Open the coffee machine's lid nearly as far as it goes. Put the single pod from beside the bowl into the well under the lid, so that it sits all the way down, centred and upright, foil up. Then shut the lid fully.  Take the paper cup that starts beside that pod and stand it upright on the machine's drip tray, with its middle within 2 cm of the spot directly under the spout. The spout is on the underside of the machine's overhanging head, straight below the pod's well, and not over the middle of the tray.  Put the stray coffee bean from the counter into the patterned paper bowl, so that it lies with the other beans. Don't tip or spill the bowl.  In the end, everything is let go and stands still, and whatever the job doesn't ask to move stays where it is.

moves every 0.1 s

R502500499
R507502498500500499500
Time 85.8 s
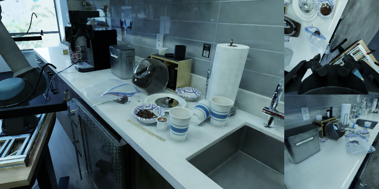C524 R431544465500600501452501412085

R516504495500500497500
R526507492499500496500
R538511488499499494500
R548515484499499492500
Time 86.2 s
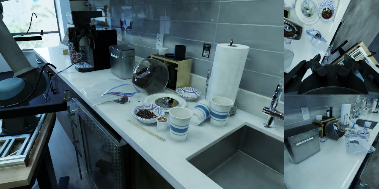C524 R436544463503600501452502412085

R558519480498499490500
R566522476498499489500
R573525472497499487500
R579528469497498486500
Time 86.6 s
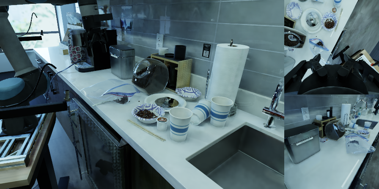C524 R453549458514599499453506412085

R583531466496498485500
R585534463495498484500
R586536460495498483500
R585539457494498482500
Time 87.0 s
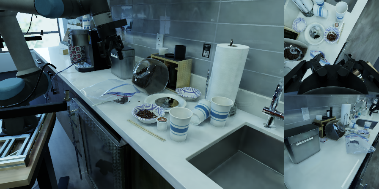C524 R474556450528596496456509411085

R583540455493498481500
R580541453492498481500
R576542453492498481500
R571543452491498481500
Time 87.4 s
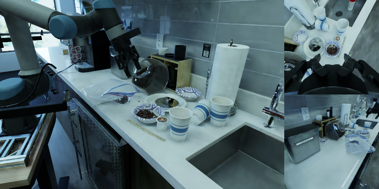C524 R492563440541591491459510410085

R565543453491498481500
R558543454490498481500
R551542455490498481500
R544541457490498482500
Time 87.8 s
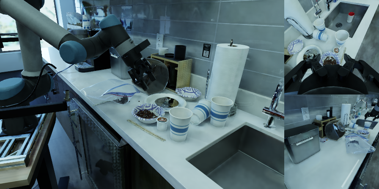C524 R510574428558580485462510408085

R537539459489498483500
R530537461489499484500
R524535464489499484500
R518533467490499485500
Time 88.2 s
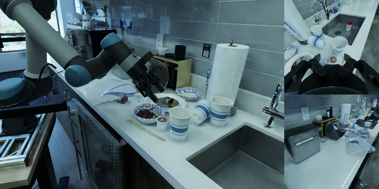C524 R519582418569569479465507407085

R513531470490499486500
R508529474491500487500
R505526477491500489500
R502523481492500490500
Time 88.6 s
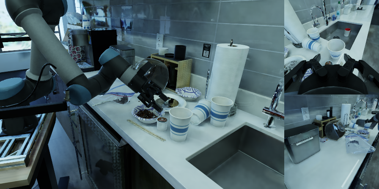C524 R522588412577558474466504406085

R500520484493500492500
R498517487494500493500
R497515490495500495500
R497512493497500496500
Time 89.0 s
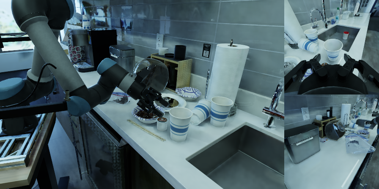C524 R522591408581551471466501406085

R497509496
R498507498
R498506499
R498505500
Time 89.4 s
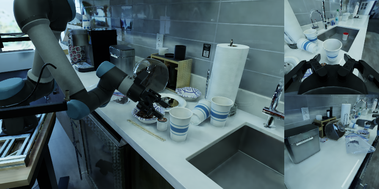C524 R522592408582549470466500406085

R498505500
R498504500
R499503500
hold
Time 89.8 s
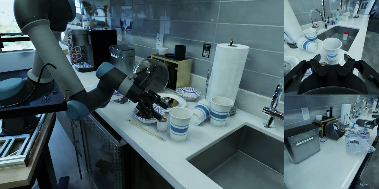C524 R522593408582550471466501406085

hold
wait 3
R505502499
R509505497
R514508495
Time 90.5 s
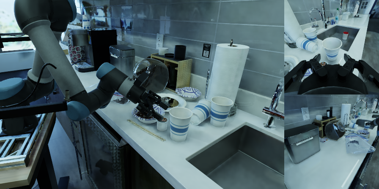C524 R522594407581550471466501406085

R517509494
R519510494
R520510494
R520511494
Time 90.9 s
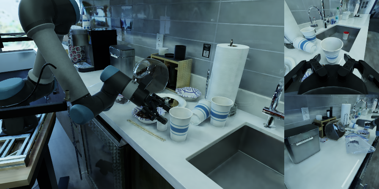C524 R526597406581550471466500406085

R520511494
R520511494
R520511494
R520511494
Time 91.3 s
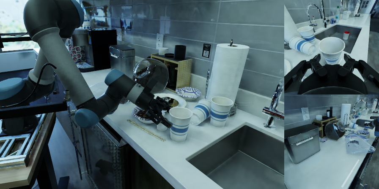C524 R531600404581550471466500406085

R520510494
R516508496
R514507496
R513506497
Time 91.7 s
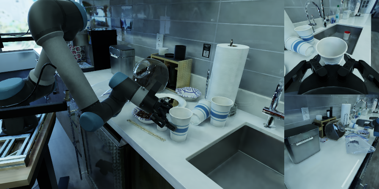C524 R535602403581550471466500406085

R510504498
R508502499
R505501500500500500460
R503500500500500500460
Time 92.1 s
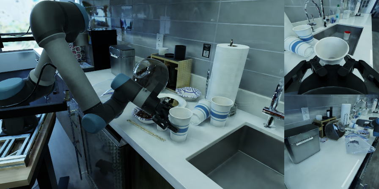C524 R536603402581550471466500406085

R502499501500500500460
R502499501
R502499501499500500460
R501499501499500500460
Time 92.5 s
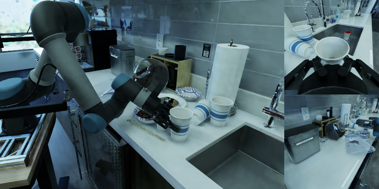C524 R537603402581550471466500406074

R501499500500500500460
hold
R500494500
R500488500
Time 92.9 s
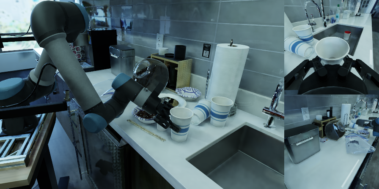C524 R537603402581550470466500406074

R500482500
R500477500
R500475500
R500473500
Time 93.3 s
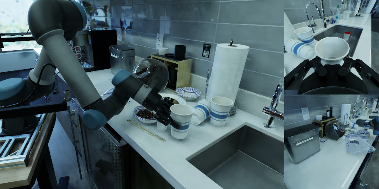C524 R537599402581551471466500406074

R500478500
R500484500
R500489500
R500493500
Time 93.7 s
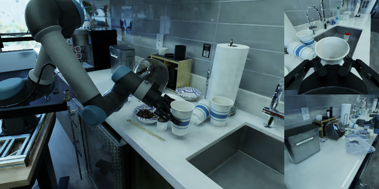C524 R537596402581551471466500406074

R500494500
R500495500
R500496500
R500497500
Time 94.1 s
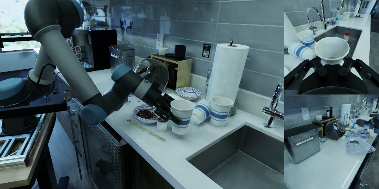C524 R537595402581550471466500406074

hold
hold
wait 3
R499498506499498500490
R497488526499493502490
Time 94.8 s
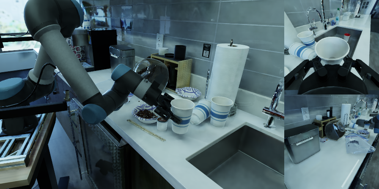C524 R537594403582550471466500406074

R492473557499484503490
R483456595499474505490
R468441632499464506490
R471451613499470505490
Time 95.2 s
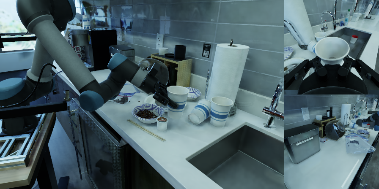C524 R534584422584552486484499401074

R453445636499463504490
R461461602500473503490
R440453626500465503490
R451466597500473502490
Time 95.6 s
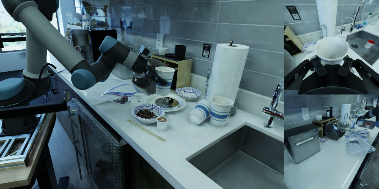C524 R523572450583555508511498401074

R427458623500465502490
R440469595500473501490
R414463617501465500490
R431473589501473500490
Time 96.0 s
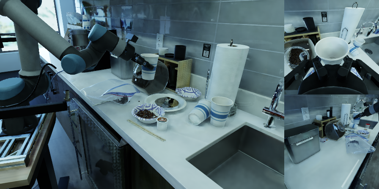C524 R507563475578555529536498407074

R406469607502467499490
R426478581502475500490
R404476594502469499490
R425484570502477499490
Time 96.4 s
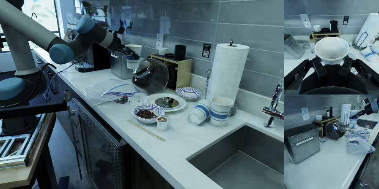C524 R487556497569554548557499418074

R409483578503473498490
R402484576503472498490
R402486572504472498490
R417490558503477498490
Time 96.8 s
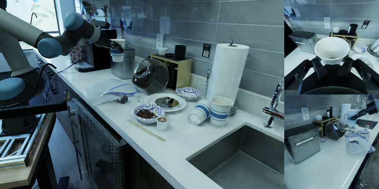C524 R464551515558552563574500433074

R442494539502484499490
R464498523502490499490
R481500512501495500490
R490502506
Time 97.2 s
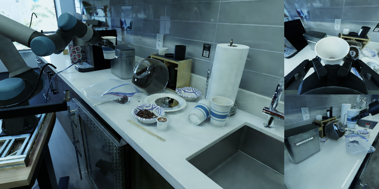C524 R454550522552550570580500441074

R495503503
R497503502
R498503501
R499502500
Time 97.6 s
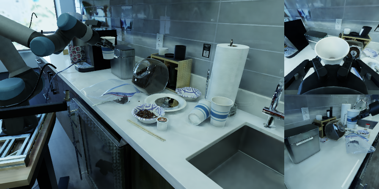C524 R452550522551550570581500441074

hold
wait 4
R501500503
R501501512499498500490
R499503527498496500490
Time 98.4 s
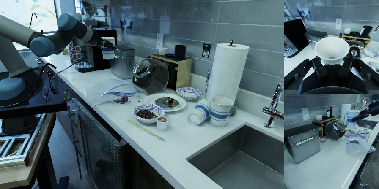C524 R452551523550550570581500442074

R497506545498493501490
R494510566497490501490
R488514587497488501490
R479520608496486501490
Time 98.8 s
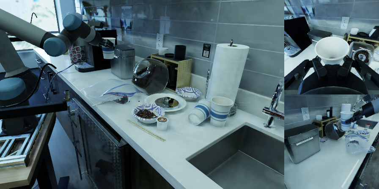C524 R451553537544552573585500448074

R466526626496485500490
R470521602497488500490
R457526613498487500490
R441531623499486499490
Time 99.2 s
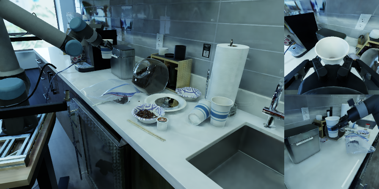C524 R442559564535555576591499458074

R449526600500489499490
R430532612500488499490
R445524582501491499490
R425531594501490499490
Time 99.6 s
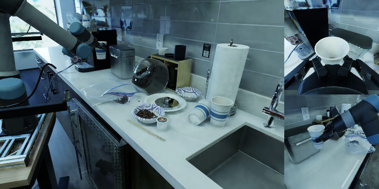C524 R427566589528555579594499467074

R404538603502489499490
R419531584502491499490
R401537588503490500490
R425527562502493500490
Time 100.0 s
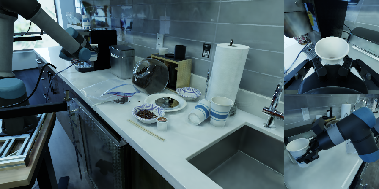C524 R407574610522554581597498475074

R410532564503492500490
R400535562503491500490
R393537559504491500490
R415529545503493500490
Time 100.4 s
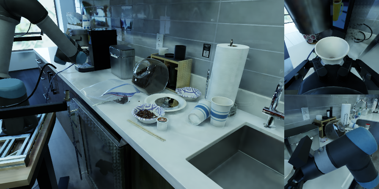C524 R387581622517552584598499481074

R424525536503494500490
R444518525502496501490
R462512516502497501490
R476507510
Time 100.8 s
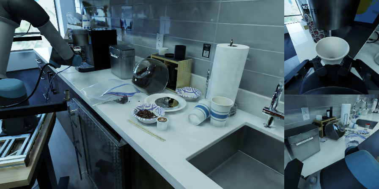C524 R369587630512551585599500486074

R487504506
R494502504
R497501503
R498500502
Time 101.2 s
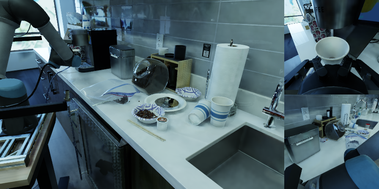C524 R367588631511550586599501487074

hold
hold
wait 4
R502501505
R503501510
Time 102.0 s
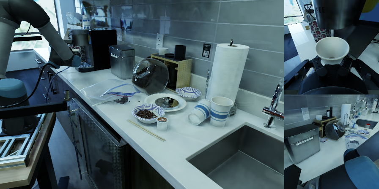C524 R367588632511550586599500487074

R504502515
R504502519
R504503521
R504503521
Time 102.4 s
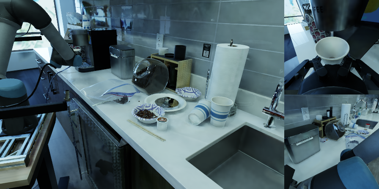C524 R367588636511550586599500487074

R504503522
R504503522
R504503522
R504503522
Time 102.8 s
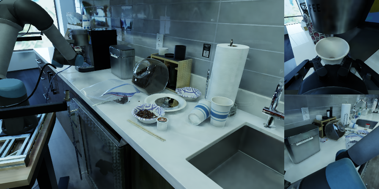C524 R368589641511550586599500487074

R504503522
R504503522
R504503522499499500490
R503503522
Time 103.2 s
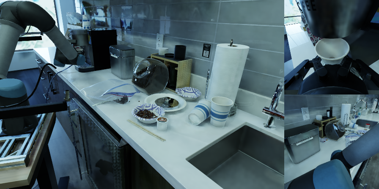C524 R369589646511550586599500487074

R503503522
R503503522
R503503521
R504503521
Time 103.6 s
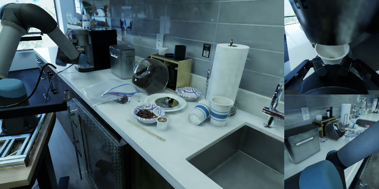C524 R370590652511550586599500487074

R503507517
R502511513
R501512508
R501513505
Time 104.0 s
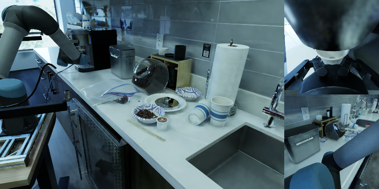C524 R371592655511550586599500487074

R500509503500499500514
R500506501500499500511
R500504501500500500511
R500502500500500500511
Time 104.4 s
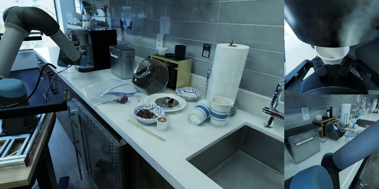C524 R370593656510550586599500488080

R501501500500500500511
hold
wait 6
R500499495
R499498489
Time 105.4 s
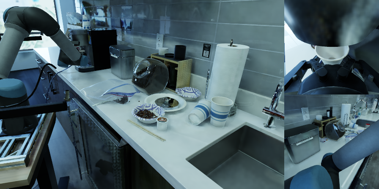C524 R371594655510550586599500488085

R498497484
R497495480
R496494479
R496493478
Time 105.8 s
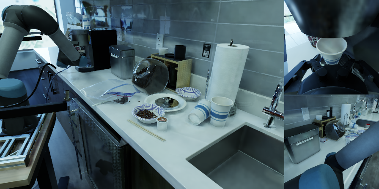C524 R370593651510550586599500488085

R496493477
R496492477
R496492477
R496492477
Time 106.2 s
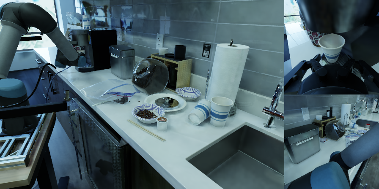C524 R369592646510550586599500488085

R496492477
R496493477
R496493476
R497493477
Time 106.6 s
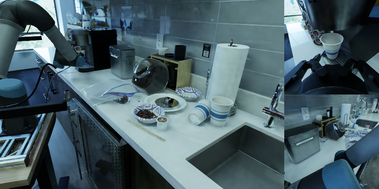C524 R369591641510550586599500488085

R497494482
R497494483501500500460
R497494484501500500460
R497494485500500500460
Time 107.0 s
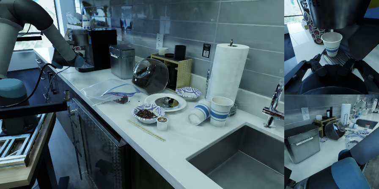C524 R368590637510550586599500488079

R497492484
R497489483500500500460
R497486484500500500461
R498483485500500500473
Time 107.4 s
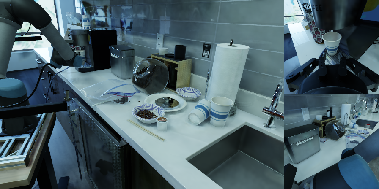C524 R368588633510550586599500488041

R498480488500500500473
R498478490500500500482
R499482493500500500495
R499487495
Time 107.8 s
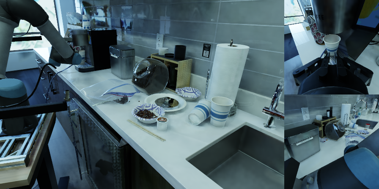C524 R368584631510550586599500488018

R499492497
R499496498
R499497498
R499498498
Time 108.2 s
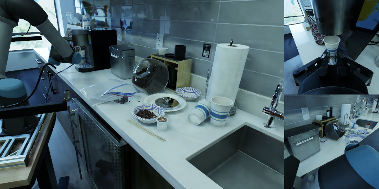C524 R368583631510550586599500488018

hold
hold
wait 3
R497489503504499500500
R490461508514496500500
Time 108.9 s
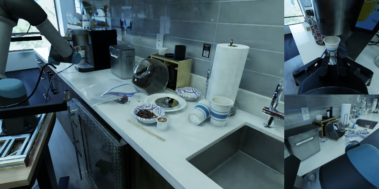C524 R367582630510549586599501488018

R480424511526491499500
R469392510536487498500
R463378504540484497500
R466392498535485497500
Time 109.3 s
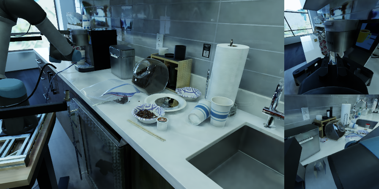C524 R361561633502526596600502497018

R475422496525489497500
R484451496516493498500
R492473497509497499500
R497485499505499499500
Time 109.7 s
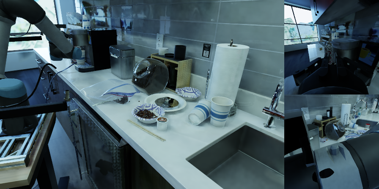C524 R356546631495510599600500505018

R499492500
R500495500
R500496501
R500498501
